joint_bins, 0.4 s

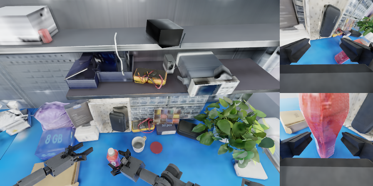R joints 108 -106 -124 -52 16 8 -14, 405 157 100, 49 73 -47, 83 -56 0, 74. L joints 114 100 -95 -89 91 -26 -98, 446 310 174, 72 -55 -43, -46 -84 29, 74. Torso joints 117. Base. Camera 104 4 932, 72 0 -70, -1 -100 -1

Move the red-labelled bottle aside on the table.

134 127 123 132 110 128 153 255 128 128 128 128 128 128 128 255 128 128 128 128
